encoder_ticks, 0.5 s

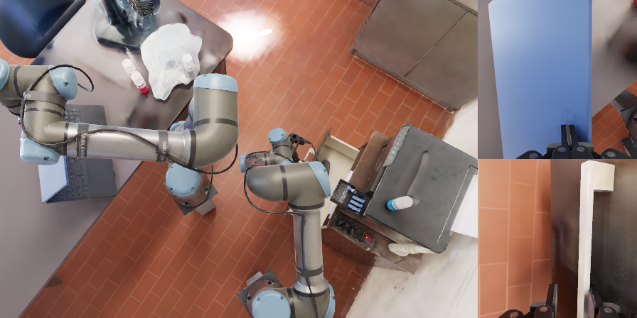R joints -29 -155 -93 -41 67 39, 477 102 356, 22 -45 -87, 38 -78 50, 31. L joints 56 -71 -88 -108 92 78, -215 556 1084, -4 2 -100, 92 -38 -5, 0. Camera 32 -33 2105, 13 19 -97, 82 -57 0
1713,285,993,1579,2813,2488,31,2688,1239,1049,822,3097,2939,0

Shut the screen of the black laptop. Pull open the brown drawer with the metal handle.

1721,283,999,1572,2817,2495,30,2681,1264,1005,822,3094,2932,0
